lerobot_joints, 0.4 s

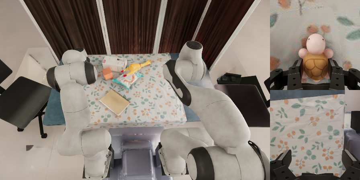R joints -1 -42 -1 -152 1 113 46, 340 -256 320, 5 2 -100, -100 5 -5, 85. L joints 6 38 6 -106 -5 143 123, 625 377 20, -1 0 -100, -44 90 0, 39. Camera -184 15 1103, 53 -2 -85, -3 -100 1
{"right_j1.pos": -0.7, "right_j2.pos": -41.7, "right_j3.pos": -1.0, "right_j4.pos": -152.1, "right_j5.pos": 0.7, "right_j6.pos": 113.1, "right_j7.pos": 46.1, "right_grip.pos": 100, "left_j1.pos": 6.2, "left_j2.pos": 37.7, "left_j3.pos": 5.5, "left_j4.pos": -106.1, "left_j5.pos": -5.4, "left_j6.pos": 143.3, "left_j7.pos": 123.5, "left_grip.pos": 45}

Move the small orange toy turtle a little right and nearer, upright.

{"right_j1.pos": -0.7, "right_j2.pos": -41.7, "right_j3.pos": -1.0, "right_j4.pos": -152.1, "right_j5.pos": 0.7, "right_j6.pos": 113.1, "right_j7.pos": 46.1, "right_grip.pos": 100, "left_j1.pos": 6.2, "left_j2.pos": 37.7, "left_j3.pos": 5.5, "left_j4.pos": -106.1, "left_j5.pos": -5.3, "left_j6.pos": 143.3, "left_j7.pos": 123.5, "left_grip.pos": 79}
